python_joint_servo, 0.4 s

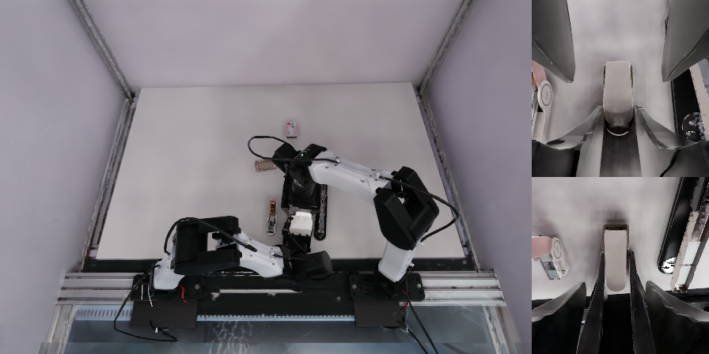R joints 45 102 73 -59 3 52, 205 -74 78, 7 0 -100, -11 -99 -1, 51. L joints -86 120 58 2 -68 -57, 176 -69 21, 94 -11 -32, -12 -99 1, 26. Camera -167 -6 957, 49 3 -87, 0 -100 -3
right.servo_j([0.778, 1.773, 1.283, -1.033, 0.047, 0.899])
right.gripper.move(0.051)
left.servo_j([-1.499, 2.086, 1.015, 0.034, -1.194, -0.999])
left.gripper.move(0.026)

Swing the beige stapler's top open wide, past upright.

right.servo_j([0.806, 1.792, 1.205, -0.955, 0.038, 0.938])
right.gripper.move(0.050)
left.servo_j([-1.511, 2.093, 1.020, 0.011, -1.214, -1.018])
left.gripper.move(0.000)
